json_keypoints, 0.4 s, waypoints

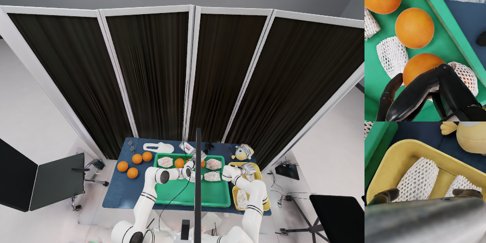R 496 -413 94, 36 19 -91, 49 -87 1, 82, tips -16 78 136, -22 147 140, -26 81 85, -45 81 83, -54 83 61. L 521 -87 121, -10 -14 -99, 79 -61 1, 74, tips 15 80 133, 28 142 140, 27 81 83, 47 80 82, 56 81 61. Camera -63 30 1229, 67 3 -75, 7 -100 2
{"right": {"points": [451.9, -436.0, 203.7, 470.6, -368.5, 93.7, 520.5, -457.4, 94.9], "thumb": [-15.6, 78.0, 136.3], "index": [-22.2, 147.1, 140.1], "middle": [-25.8, 80.5, 84.9], "ring": [-44.6, 81.4, 83.4], "little": [-54.4, 83.4, 60.5]}, "left": {"points": [532.7, -69.7, 238.9, 558.4, -115.7, 121.3, 484.0, -58.0, 120.1], "thumb": [14.8, 80.0, 132.5], "index": [27.9, 142.1, 140.4], "middle": [27.5, 81.4, 82.5], "ring": [47.0, 80.2, 82.5], "little": [56.4, 81.4, 61.0]}}

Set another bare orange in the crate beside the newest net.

{"right": {"points": [453.0, -408.1, 146.8, 473.2, -340.6, 35.7, 515.8, -439.8, 35.6], "thumb": [-15.5, 78.3, 136.1], "index": [-22.3, 146.7, 140.1]}, "left": {"points": [529.2, -85.8, 180.0, 544.4, -123.6, 61.8, 489.5, -80.1, 61.6], "thumb": [14.8, 79.9, 132.6], "index": [27.9, 142.0, 140.4]}}
